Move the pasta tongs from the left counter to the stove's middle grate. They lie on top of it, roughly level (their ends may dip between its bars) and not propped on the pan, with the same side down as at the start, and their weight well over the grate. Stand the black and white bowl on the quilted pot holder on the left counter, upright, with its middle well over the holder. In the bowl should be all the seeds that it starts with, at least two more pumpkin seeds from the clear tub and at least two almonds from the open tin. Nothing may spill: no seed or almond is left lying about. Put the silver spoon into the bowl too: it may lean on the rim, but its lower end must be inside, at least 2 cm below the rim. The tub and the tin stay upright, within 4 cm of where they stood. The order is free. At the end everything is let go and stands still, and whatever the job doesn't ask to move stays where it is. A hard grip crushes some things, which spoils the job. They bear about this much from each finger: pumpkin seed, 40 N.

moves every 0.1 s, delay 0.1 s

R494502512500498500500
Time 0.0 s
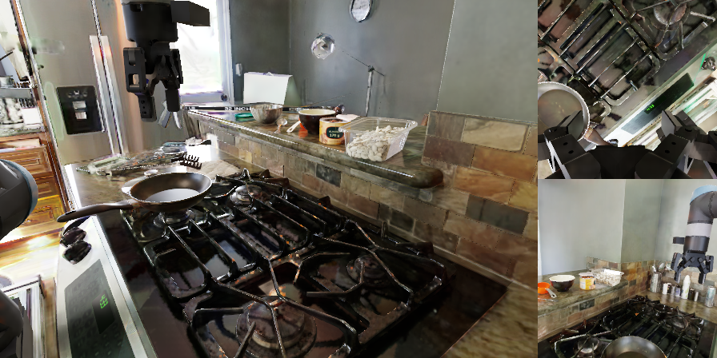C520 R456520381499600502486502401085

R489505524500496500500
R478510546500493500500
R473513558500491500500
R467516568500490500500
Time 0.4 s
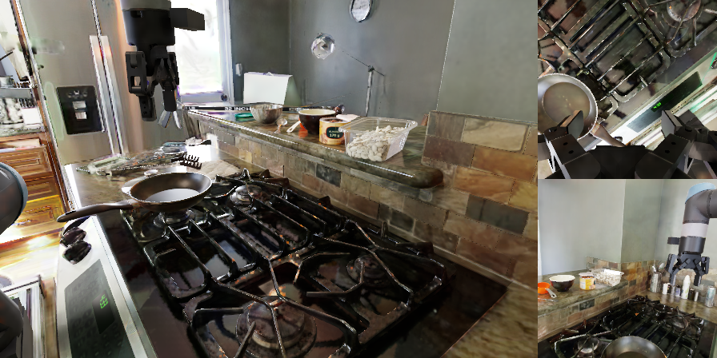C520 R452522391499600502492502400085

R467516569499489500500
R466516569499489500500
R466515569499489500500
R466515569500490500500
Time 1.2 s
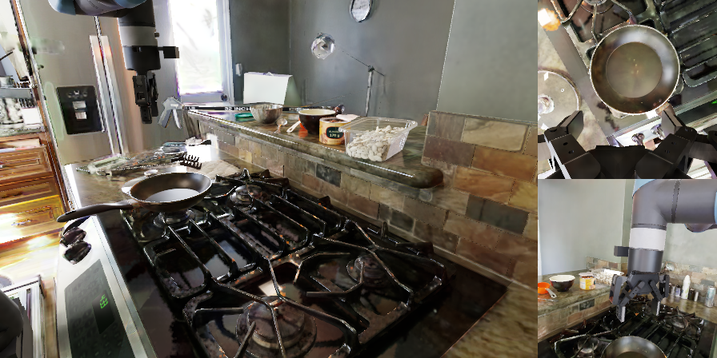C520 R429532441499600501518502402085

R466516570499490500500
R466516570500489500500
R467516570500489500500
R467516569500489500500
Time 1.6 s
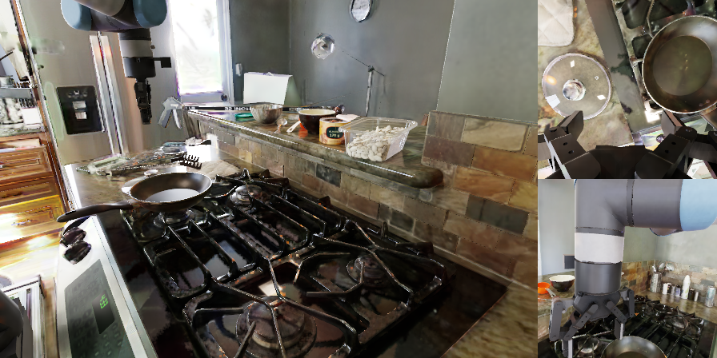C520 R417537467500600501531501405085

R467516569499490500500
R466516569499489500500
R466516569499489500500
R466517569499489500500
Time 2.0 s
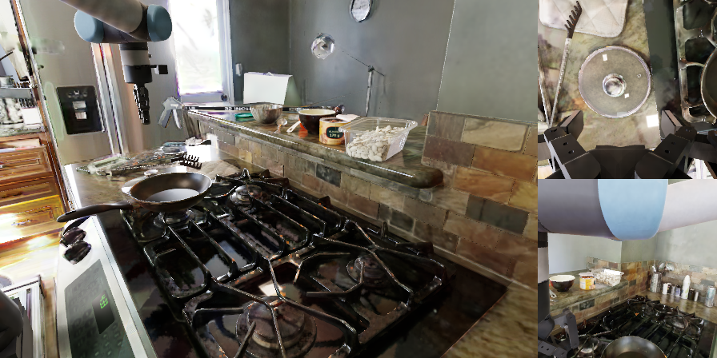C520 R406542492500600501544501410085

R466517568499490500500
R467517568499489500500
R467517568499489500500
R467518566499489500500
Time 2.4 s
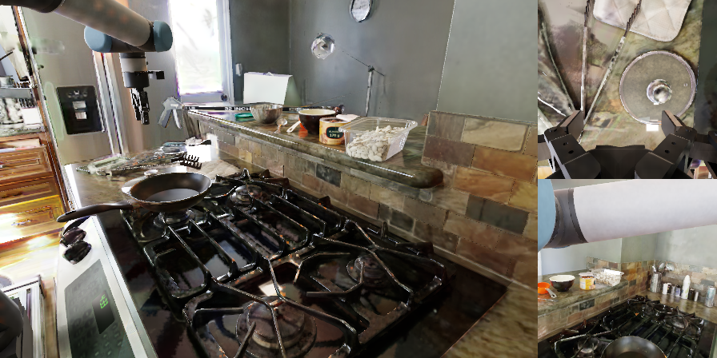C520 R394547517500600501555501417085

R468518564499490500500
R475515549499492500500
R481512536499494500500
R490508516499497500500
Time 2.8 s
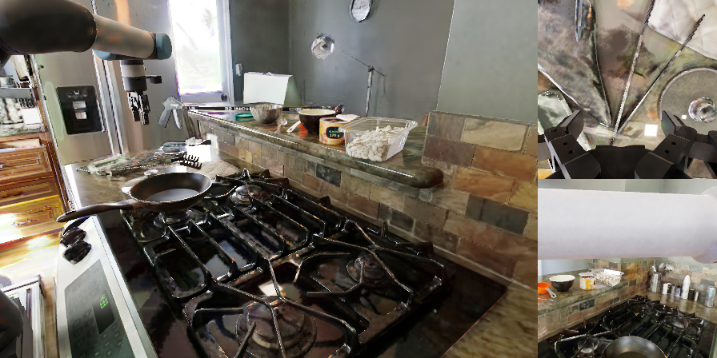C520 R384552539500600501564501423085

R495505506
R499504498
R499503498
R499502499
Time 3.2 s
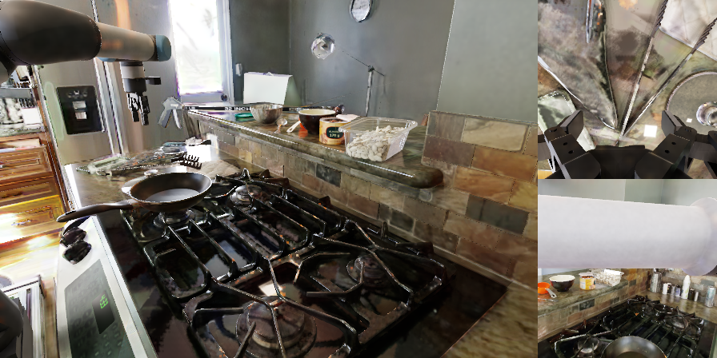C520 R382553542500600501566501425085

R499502499
R500502499
R500502499
hold
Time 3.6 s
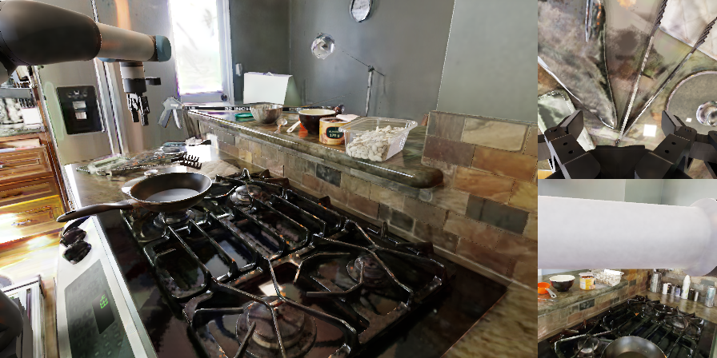C520 R382553541500600500566500425085

hold
hold
R503510499500504500486
R507520497500508500486
R513537495500514500460
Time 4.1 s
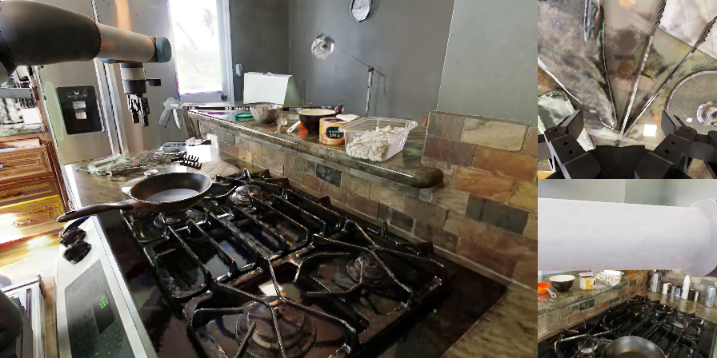C520 R383555541500600500564500423078

R517545494500518500472
R518554494500519500460
R516557494500517500469
R510552496500510500482
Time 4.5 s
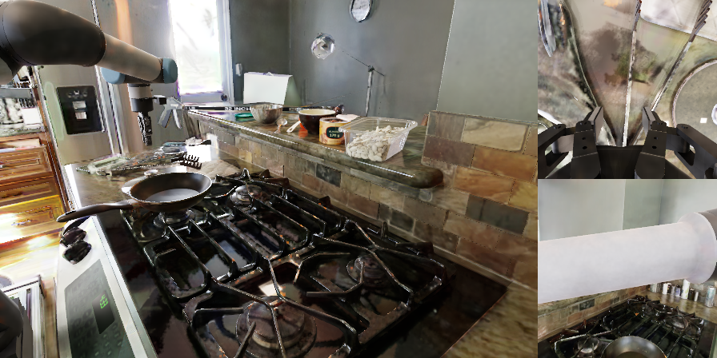C520 R388572539500600500547500412038

R505545498500505500494
R502533500
R502529500
R502516500500500500474
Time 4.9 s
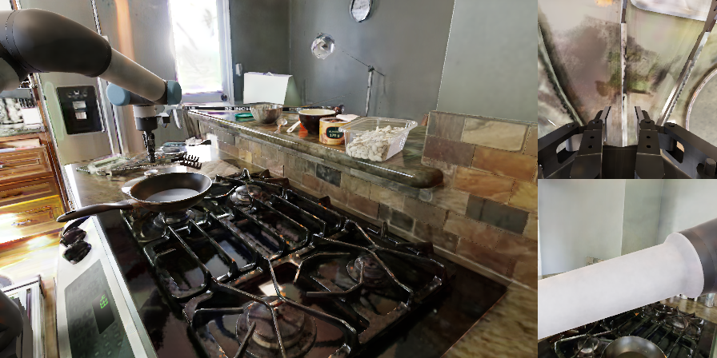C520 R389586539500600500542500409026

R502509499500500500474
R502502499500500500474
R502501499500500500488
R502500500500500500494
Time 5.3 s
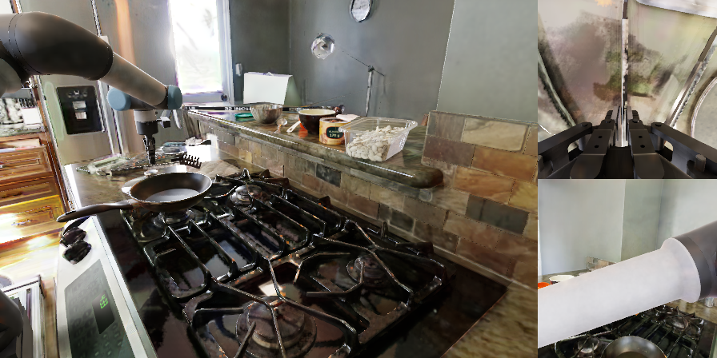C520 R389589538500600500542500409006

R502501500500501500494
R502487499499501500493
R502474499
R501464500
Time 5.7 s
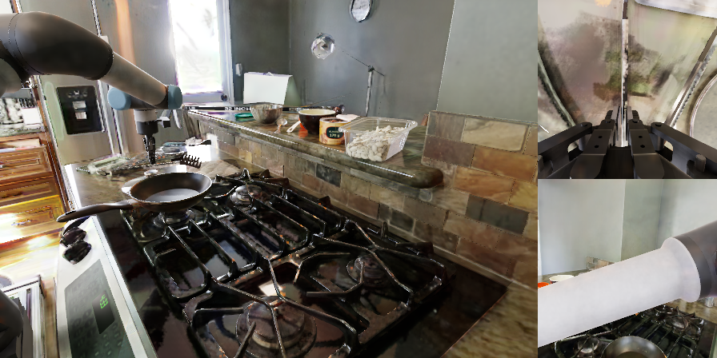C520 R389588538500600499541500409006

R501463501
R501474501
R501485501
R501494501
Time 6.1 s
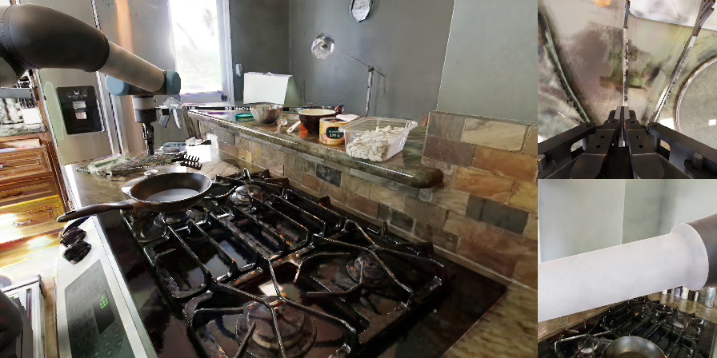C520 R389578538500600499541499409001

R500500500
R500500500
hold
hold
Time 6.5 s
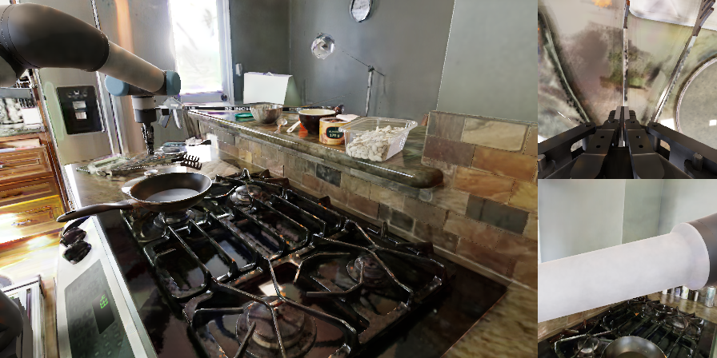C520 R389578538500600499541499409001

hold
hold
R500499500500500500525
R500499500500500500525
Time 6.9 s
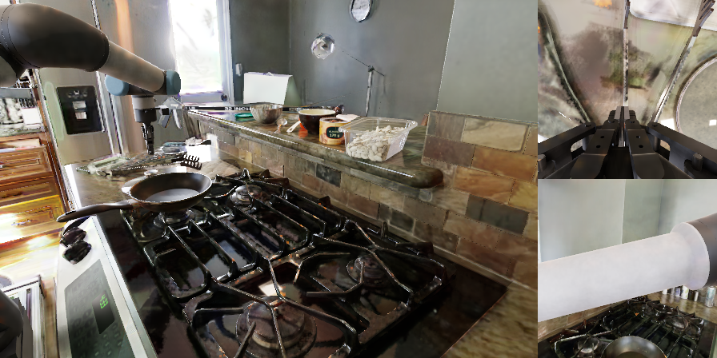C520 R389578538500600499541499409001

R500499500500500500525
R500499500500500500514
R502512499
R504525498500501500500
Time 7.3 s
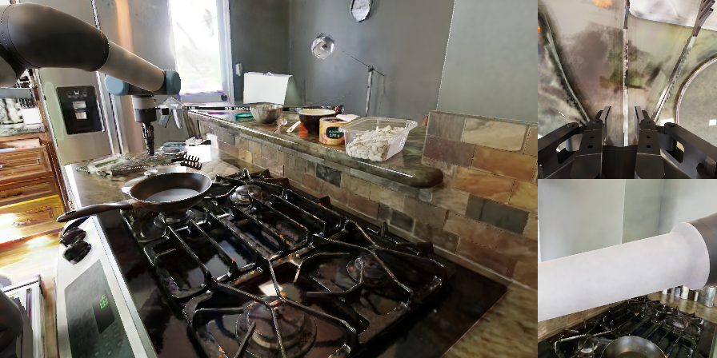C520 R389578538500600499541499409026

R504533498
R502534499
R501524499499500500474
R500515499499500500474
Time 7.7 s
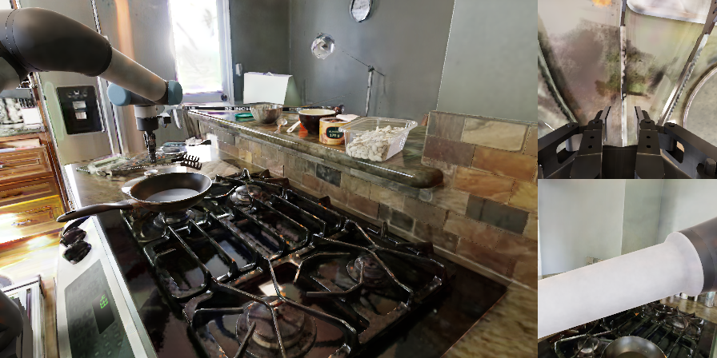C520 R390587538500600500541500409026

R500507498499500500474
R500506499499500500488
R500506499499500500493
R500506499499500500493
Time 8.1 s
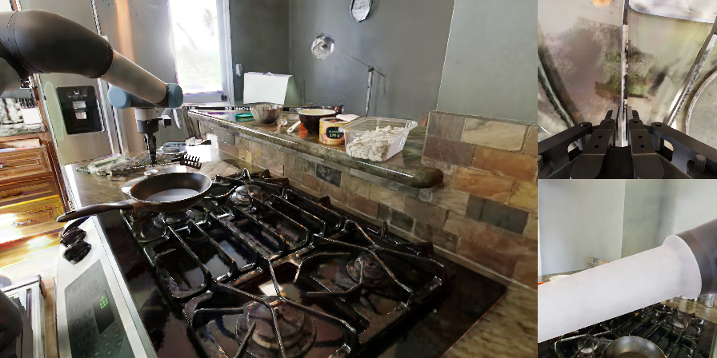C520 R390588538500600500540500409007

R500493498500500500493
R500479499
R500469499
R500468500
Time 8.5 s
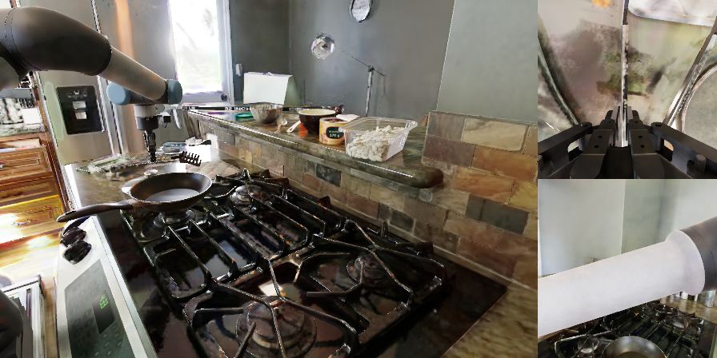C520 R390584538500600500540500409007

R500479500
R500489500
R500497500
R500497501
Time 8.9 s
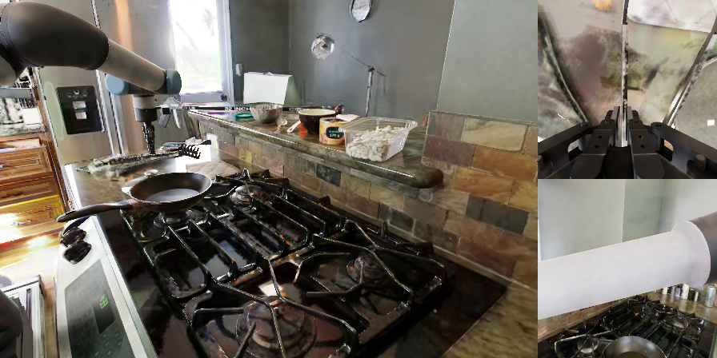C520 R390578538500600499540499409007

R500497501
R500498501
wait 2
R502487498
R503474495500499500493
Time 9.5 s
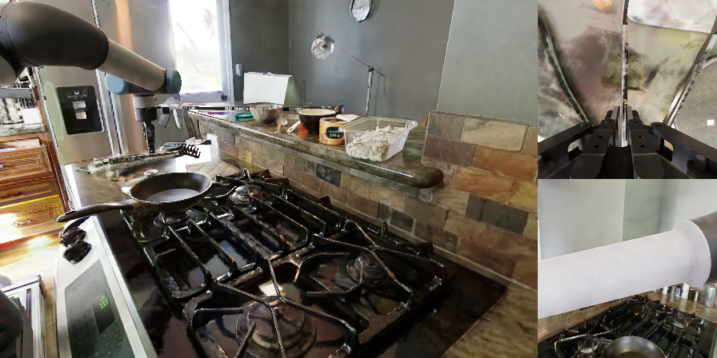C520 R390577538500600500540500409007

R511455485500497500493
R517446477500495500493
R529451461500495500493
R536463451500495500493
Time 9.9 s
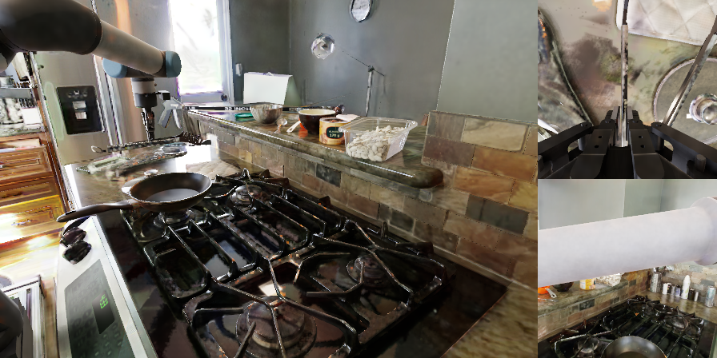C520 R394562532500600500544500410007

R543481441500496500493
R544489440500496500493
R545497439500496500493
R545497439500495500493
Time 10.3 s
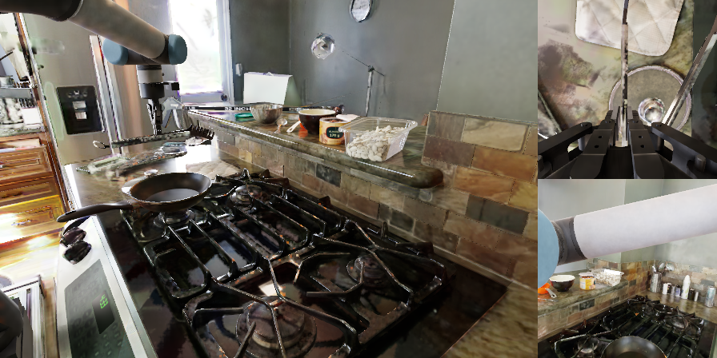C520 R409555511500600499549499413007

R545498439500495500493
R544498439500496500493
R545498439500496500493
R545498439500496500493
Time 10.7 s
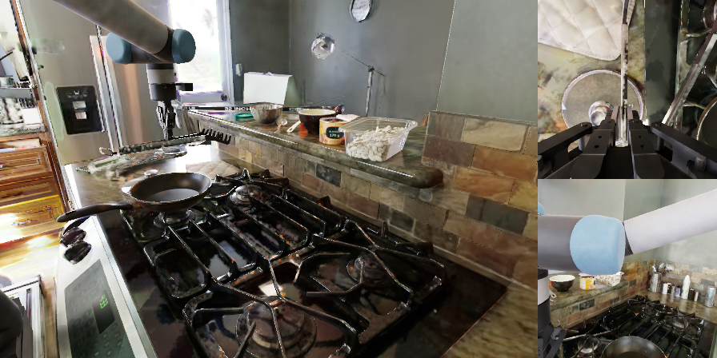C520 R422554492500600499553499415007

R545498439500496500493
R544498439501496500493
R545498439501496500493
R545498438500495500493
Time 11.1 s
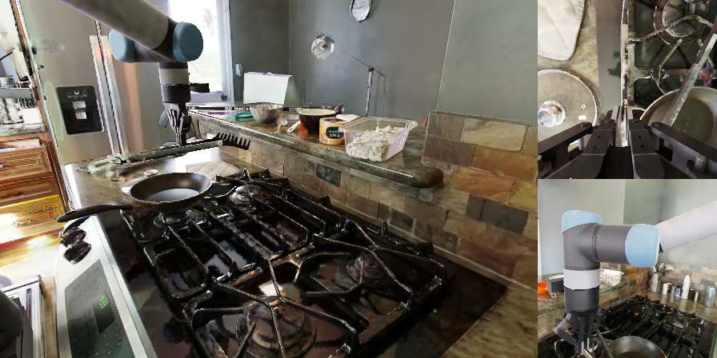C520 R440553467500600499558500418007

R544499439500495500493
R544500438500495500493
R544503439500496500493
R544505438500496500493
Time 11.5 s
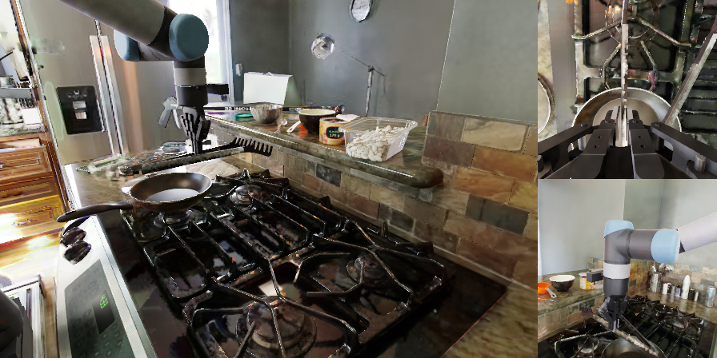C520 R454553448500600500562500421007

R543507439500496500493
R543508438500496500493
R543508439500496500493
R542509440500496500493
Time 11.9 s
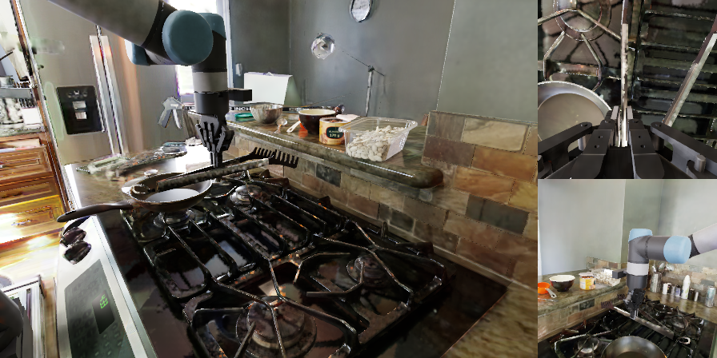C520 R471555423500600500566500425007

R534515452500496500493
R525522464
R512532481
R505539491
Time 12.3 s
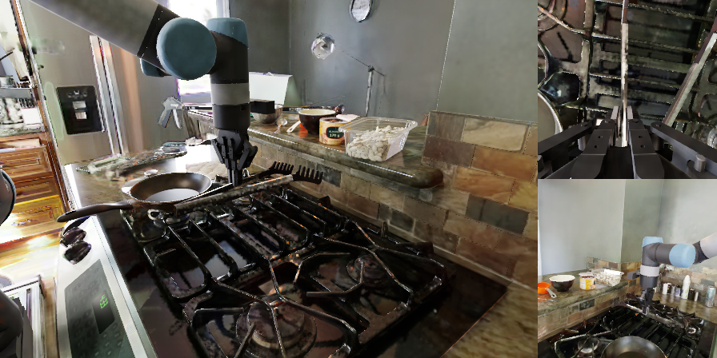C520 R483560407500600500569499428007

R500536499
R500529499
R500516499
R500509499
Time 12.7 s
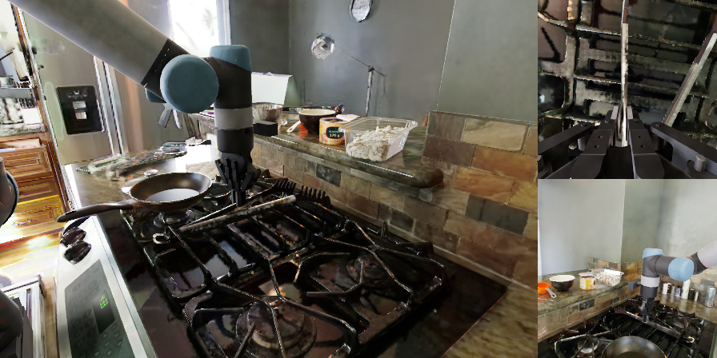C520 R484571406501600500569499428007

R500503500500500501514
R500503500500500501512
R500503500500500501512
R500503499
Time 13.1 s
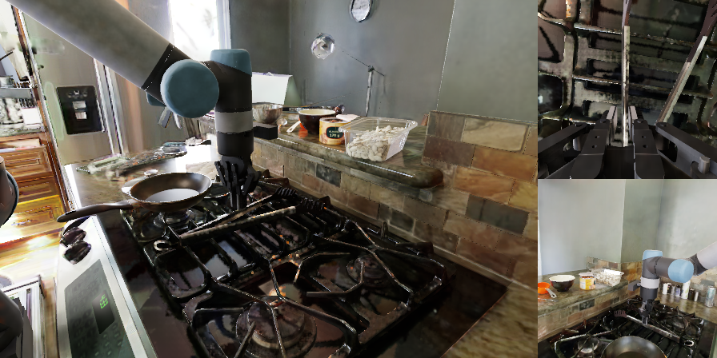C520 R484572406500600500569500428017

R500502500
hold
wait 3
R500487500
R500474500
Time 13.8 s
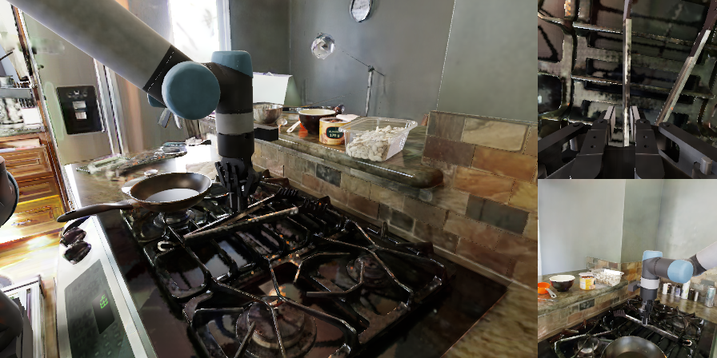C520 R484572406500600500569500428019

R508455510500503500500
R516447520500506499500
R529446535500511499500
R535451543500513499500
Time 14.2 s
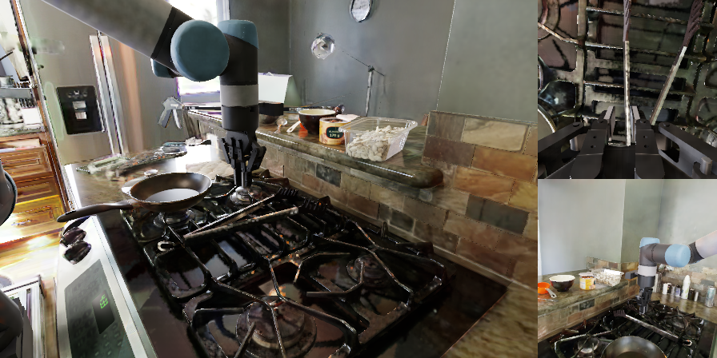C520 R486560409499600500567500426019

R540456549500515500500
R539456549500515500500
R540457548500516500500
R540458549500516500500
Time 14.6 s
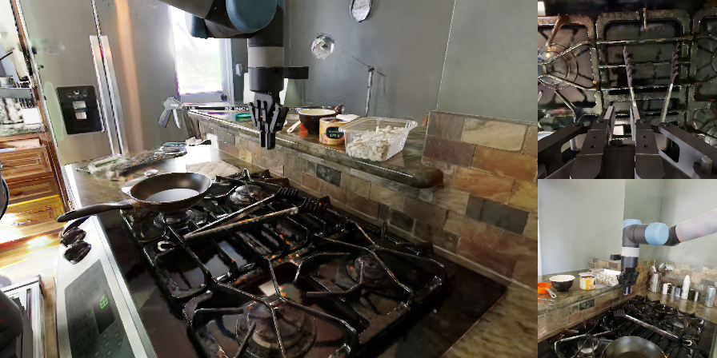C520 R501541427500600500551500414019

R543463549500516500500
R546467550500516500500
R551476549500516500500
R555482549500516501500
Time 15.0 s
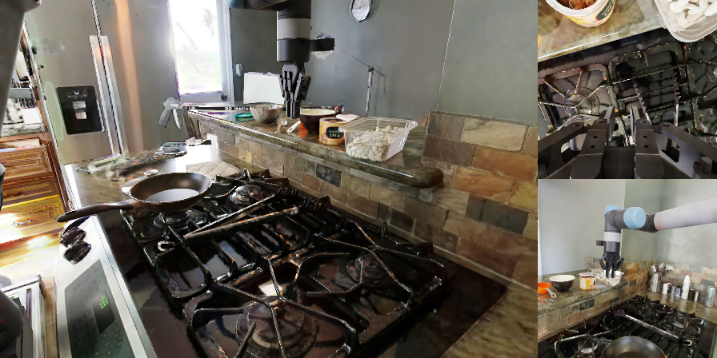C520 R518528444500600500532500405019

R556493546499516501500
R556498544499515500500
R543503534499511500500
R533503525500508500500
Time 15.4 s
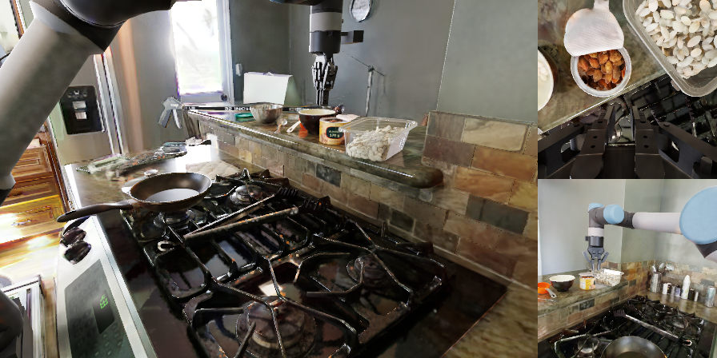C520 R538524460500600499514499401019

R515503512500504501500
R506502506
R499502501
hold
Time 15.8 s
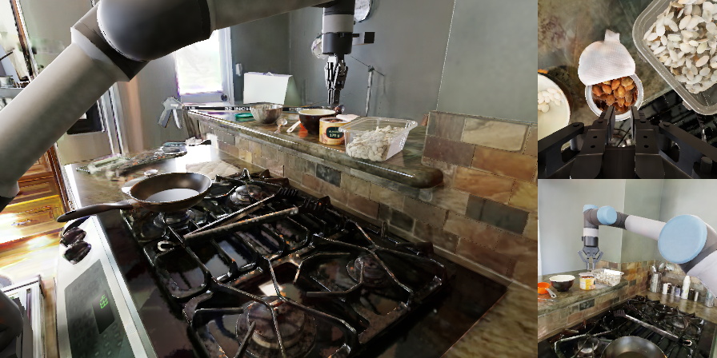C520 R544524465500600500508500400019

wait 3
R503510502500497500500
R508520505500494500500
R508529505500494500500
R506532503500497500500
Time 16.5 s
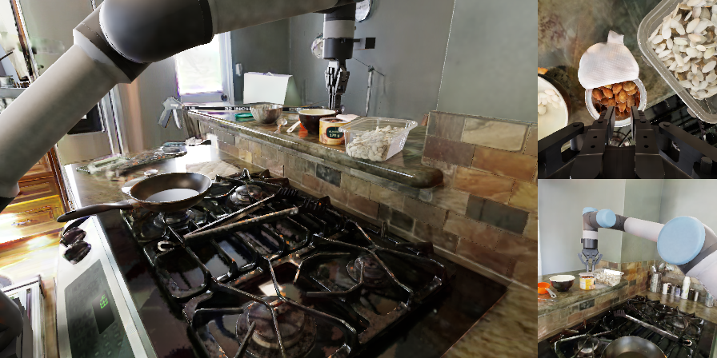C520 R546529466500600499512500401019

R502525501
R501515500
R500507500
R500507500
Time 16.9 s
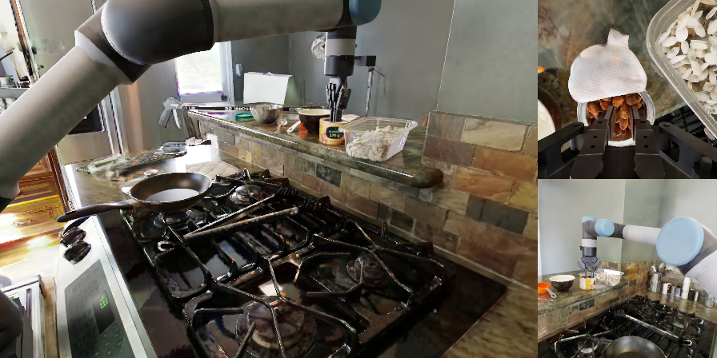C520 R547538466499600499514499401019

R500505500
R499503499
R499503499500500500481
R499502499500500500481
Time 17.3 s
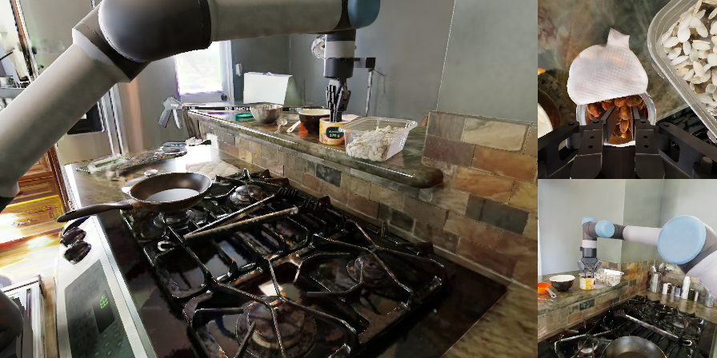C520 R547539466500600500514500401019

R499503499500500500481
R499504499499500501488
R499495499499500501490
R499486499499500501490
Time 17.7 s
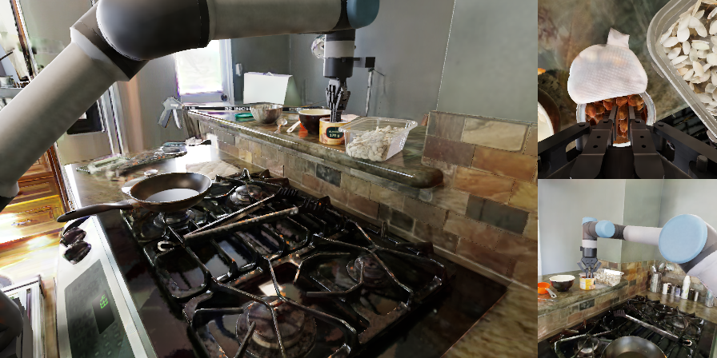C520 R547538466500600500514500401010

R499477500500500501490
R500473500
R501474500
R501477499
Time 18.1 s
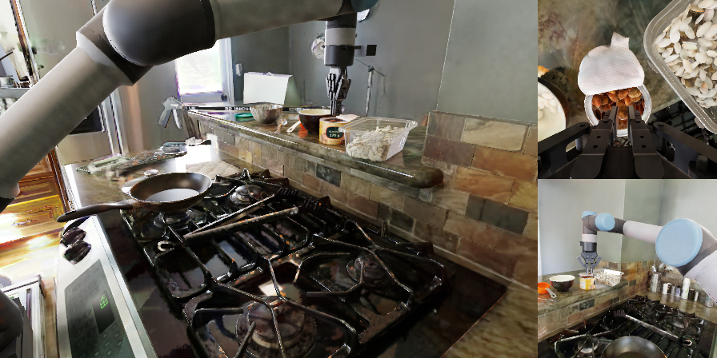C520 R546531466499600500514500401010

R501488499
R501495499
hold
hold
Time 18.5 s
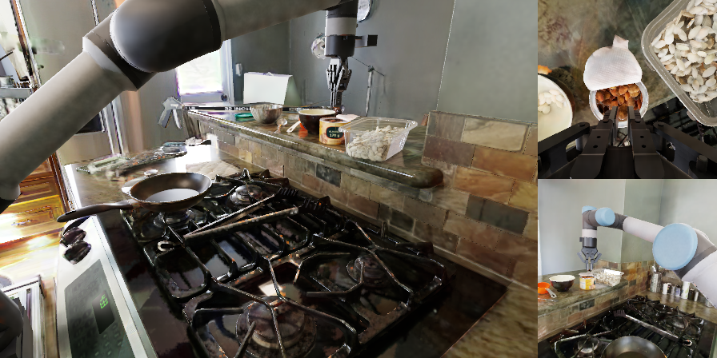C520 R546526466499600500514500401010

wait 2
R497500511500500497490
R492500524500500495490
R484499545501500492490
R479496557502500490490
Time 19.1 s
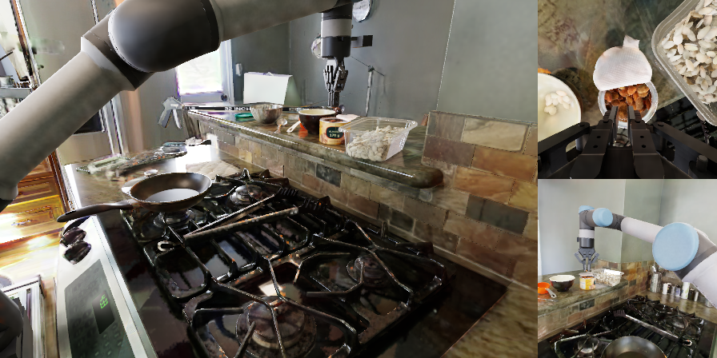C520 R545526471503600500514499401010

R478501564502500489490
R480505562502500488490
R489521546501500492490
R496534531501499495490
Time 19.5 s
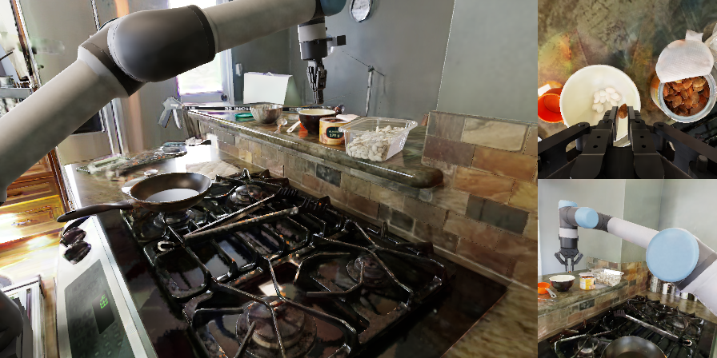C520 R538527493516599502514500401010

R502539514
R503535507
R502518502
R501508500
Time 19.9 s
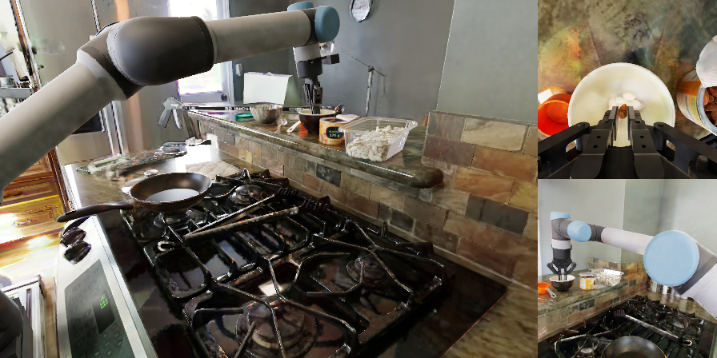C520 R538538498518598502515500401010

R500498500500500500514
R500498500500500500510
R500496500500500499510
R500498500
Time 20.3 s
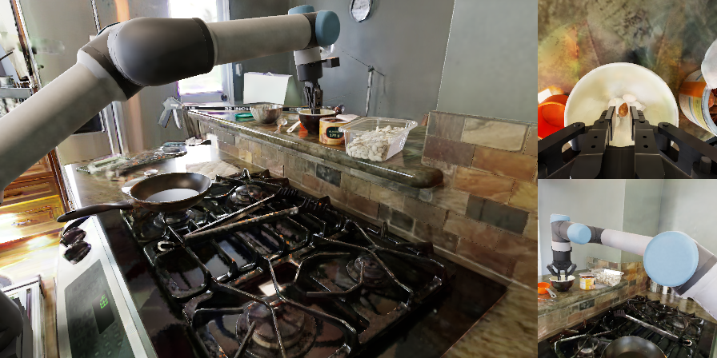C520 R538541498518598502515500401019

R500498500
R500497501
hold
hold
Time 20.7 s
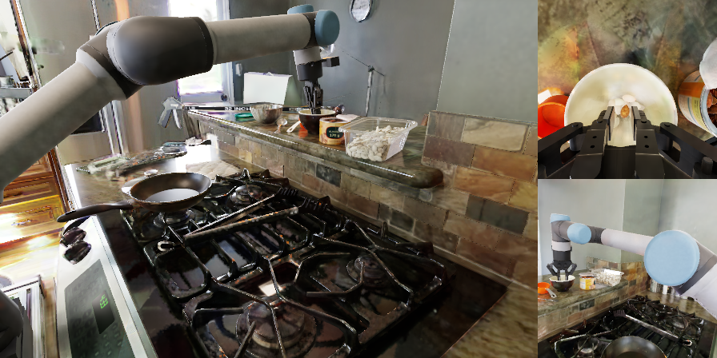C520 R538540498519598502515499401020

hold
hold
R497489500
R495477499
R495465494500502501500
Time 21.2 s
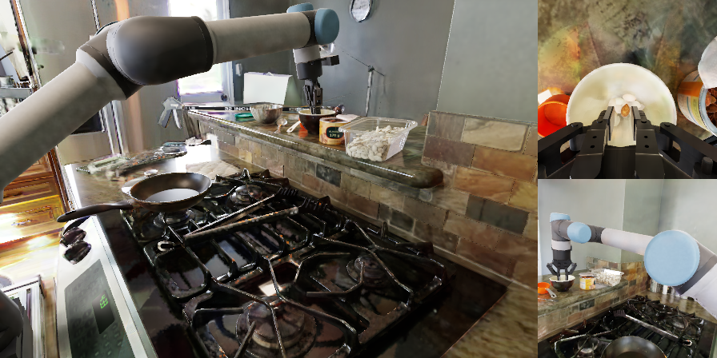C520 R538538498519598502515499401020

R496462489500503501500
R499472485501511503500
R502484483501517504500
R507493475502527505500
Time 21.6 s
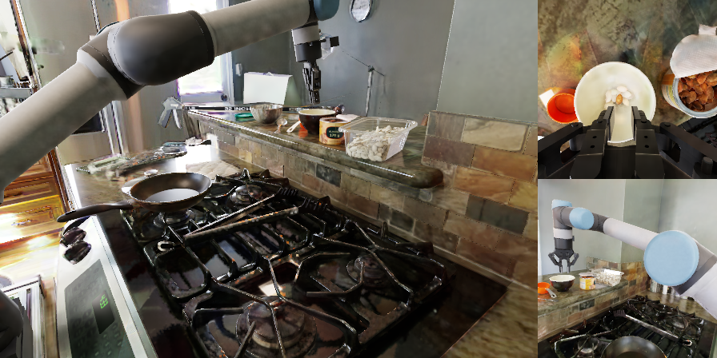C520 R536527495518598502511500401020

R510498468502530506500
R512501462502534507500
R513499461502535507500
R512499461502534507500
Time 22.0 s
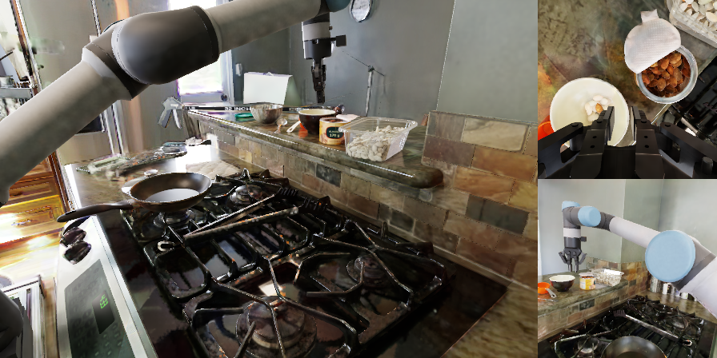C520 R540527484509600498470501405020

R512498462503532507500
R509497470502525505500
R507496477502519504500
R503497488501509502500
